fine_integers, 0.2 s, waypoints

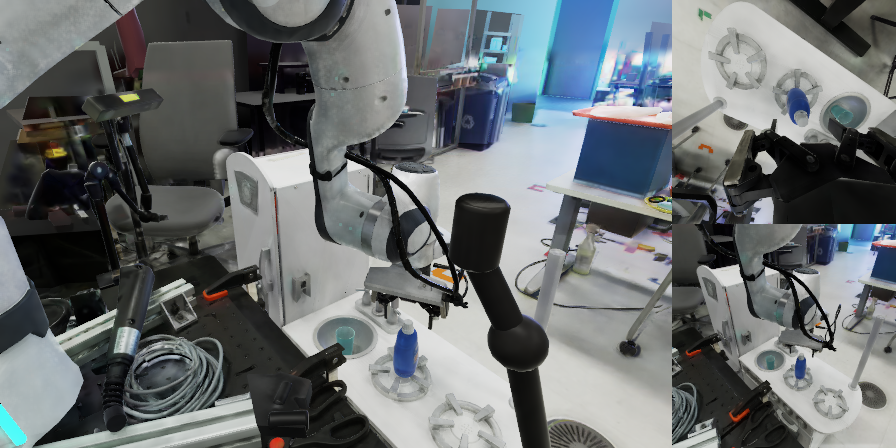R 620 -1 150, 10 4 -99, -54 84 -2, 87. Camera 126 -460 677, 51 75 -42, 83 -56 0
62018,-94,15023,-8567,29079,215,8700

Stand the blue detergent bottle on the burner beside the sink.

60494,-421,19205,-8437,29374,343,8700
